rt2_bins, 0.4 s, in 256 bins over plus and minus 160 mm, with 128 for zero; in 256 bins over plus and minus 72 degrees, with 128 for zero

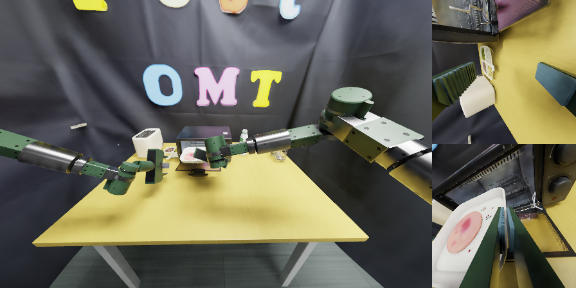R 700 48 140, 88 18 -43, 0 -92 -39, 4. L 691 290 79, 82 0 -58, -58 -1 -82, 85. Base. Camera 129 1 491, 90 0 -44, 0 -100 0

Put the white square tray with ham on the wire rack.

0 181 126 123 128 128 128 255 128 128 128 128 128 128 0 128 128 128
